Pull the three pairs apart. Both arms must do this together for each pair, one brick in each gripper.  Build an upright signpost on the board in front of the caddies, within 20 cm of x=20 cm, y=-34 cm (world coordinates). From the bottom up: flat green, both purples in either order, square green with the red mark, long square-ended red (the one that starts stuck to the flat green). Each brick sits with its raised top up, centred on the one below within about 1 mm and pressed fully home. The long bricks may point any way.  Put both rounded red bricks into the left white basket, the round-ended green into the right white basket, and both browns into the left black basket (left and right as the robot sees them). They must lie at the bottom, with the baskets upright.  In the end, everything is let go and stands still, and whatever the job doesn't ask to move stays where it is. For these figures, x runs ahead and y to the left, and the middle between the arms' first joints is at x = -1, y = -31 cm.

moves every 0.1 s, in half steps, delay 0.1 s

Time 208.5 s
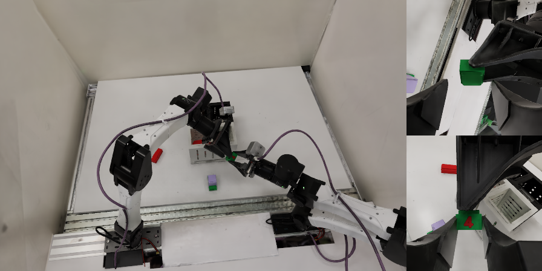C558 R516691347415508553550478584031 L515691349578551464535416459062

L514506497508498502500
L514506497508498502500
L514504497508498502500
L510500497508498502500
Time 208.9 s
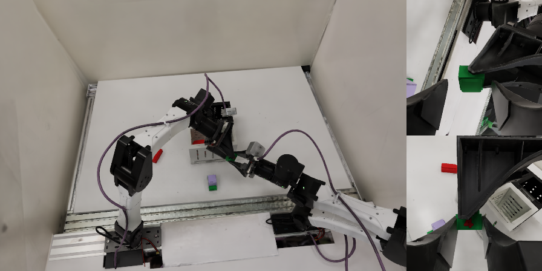C558 R516691347416509553550478584031 L517693349578551464536416459062

L506496498508498502500
L502494500508498502500
L500494500508500502500
L500494498506500502500
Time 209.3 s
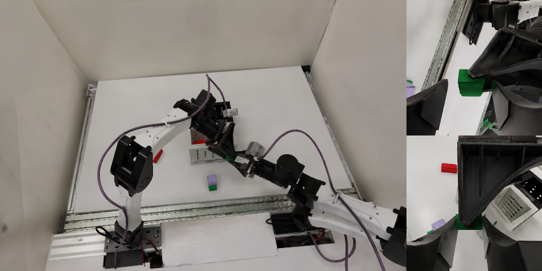C558 R516691347416509553550478584031 L518693349579551465536416459062

L500494498506500502500
L500494498
L500494498
L500496500
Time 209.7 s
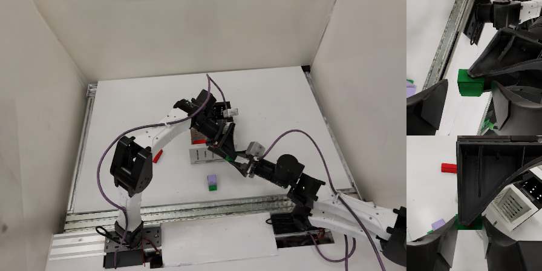C558 R516691347416509553550478584031 L518693348578552466537417457062

hold
hold
hold
L500500500500500500460
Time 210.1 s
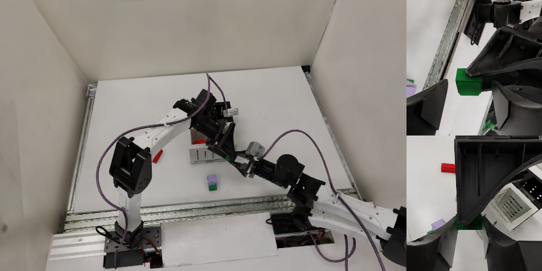C558 R516691347416509553550478584031 L518692348578553467537418456062

L500500500500500500460
L500500500500500500468
L500500500500500500490
L500500500500500500490
